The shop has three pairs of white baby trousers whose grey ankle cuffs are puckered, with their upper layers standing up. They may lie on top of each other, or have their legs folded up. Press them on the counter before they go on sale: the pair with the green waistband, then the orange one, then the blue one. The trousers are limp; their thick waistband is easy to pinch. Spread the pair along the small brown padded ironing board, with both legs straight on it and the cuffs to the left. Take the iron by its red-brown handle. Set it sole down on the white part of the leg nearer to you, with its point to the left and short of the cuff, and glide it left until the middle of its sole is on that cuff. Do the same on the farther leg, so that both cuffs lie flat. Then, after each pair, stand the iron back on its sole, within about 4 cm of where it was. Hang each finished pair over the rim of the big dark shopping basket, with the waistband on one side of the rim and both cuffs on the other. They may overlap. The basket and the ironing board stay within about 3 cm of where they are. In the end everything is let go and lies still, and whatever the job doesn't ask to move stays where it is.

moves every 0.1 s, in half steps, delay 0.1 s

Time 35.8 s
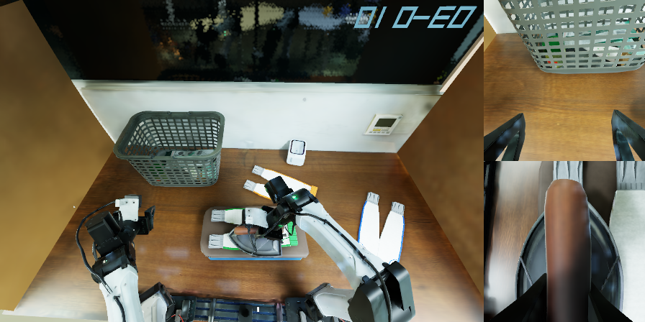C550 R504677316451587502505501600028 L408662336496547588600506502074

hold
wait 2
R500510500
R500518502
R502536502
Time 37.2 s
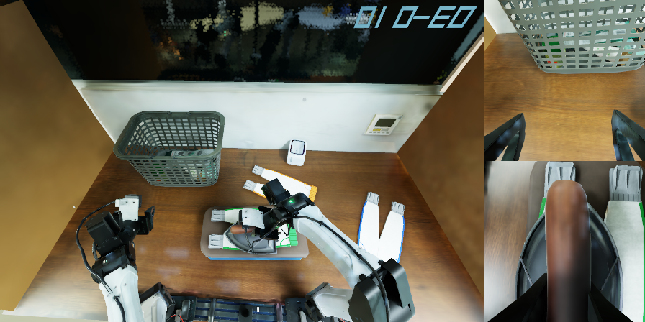C550 R500679318448585506503495600028 L408662336496547588600506502074

R478544490486504490490
R481542495488506490490
R479538498490506490490
R480534499490504492490
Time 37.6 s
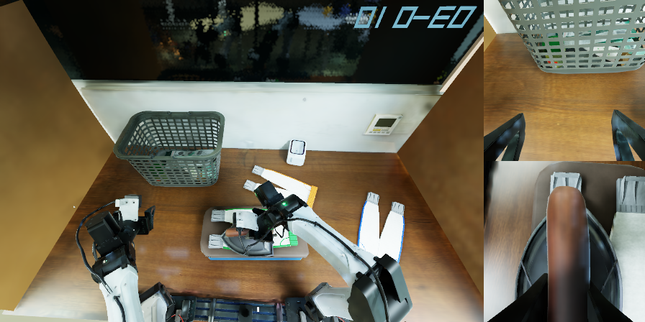C550 R495681316449586504503497600029 L408662336496547588600506502074

R478530502493504493490
R478528504493504493490
R477528506495504493490
R471528509497504492490
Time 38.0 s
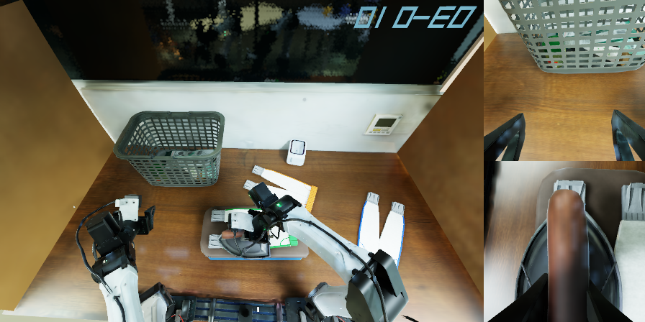C550 R491681315448586502503499600029 L407662336495547588600506502074

R467526510497504492490
R461526509496504490490
R459526509498504490490
R457526511498506490490
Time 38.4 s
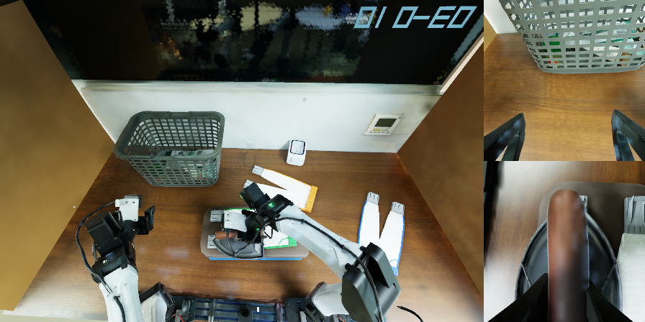C550 R486681315448586501502500600029 L407662336495547588600506502074

R458524513499506492490
R458524515501508492490
R456524516501508492490
R456524514500508490490
